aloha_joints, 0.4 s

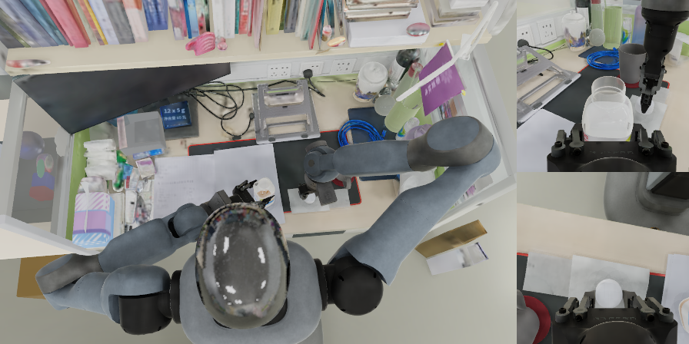R joints -122 -46 59 123 -27 22 -41, 308 -211 43, 0 0 -100, -18 98 0, 38. L joints 42 -39 31 -130 -42 31 -9, 327 -70 100, 43 -74 -53, -87 -50 0, 57. Camera -49 -21 1299, 34 -2 -94, -8 -100 -1
[0.735, -0.686, 0.549, -2.268, -0.741, 0.543, -0.157, 0.56, -2.125, -0.796, 1.037, 2.147, -0.476, 0.383, -0.707, 0.37]

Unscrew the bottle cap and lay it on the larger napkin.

[0.735, -0.686, 0.549, -2.268, -0.741, 0.543, -0.157, 0.16, -2.148, -0.797, 1.040, 2.132, -0.484, 0.371, -0.700, 0.00]
